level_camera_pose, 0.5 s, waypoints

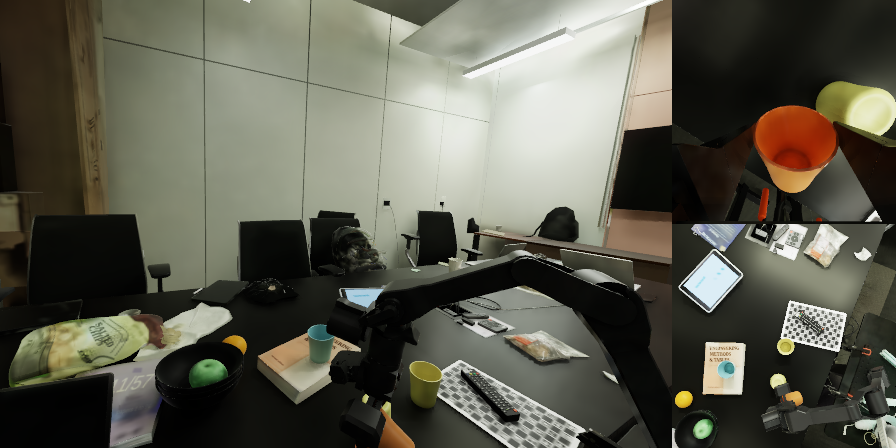R 82 415 435, -11 99 6, 41 -1 91, 73. Camera 518, 1 13 99, 100 -6 0
R520604359489599506541499591073

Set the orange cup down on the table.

R513616351517598495532499595054
